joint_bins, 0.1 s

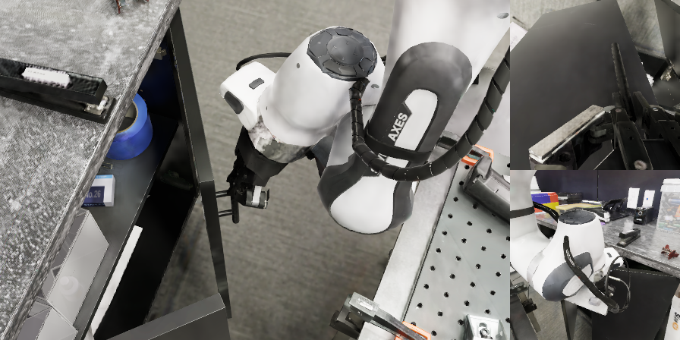R joints -13 48 9 -127 -17 193 -18, 572 26 -144, 31 14 -94, -44 90 -1, 13. Camera 368 375 725, 20 -39 -90, -90 -45 0

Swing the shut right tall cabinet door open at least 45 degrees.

123 126 128 125 125 126 125 0
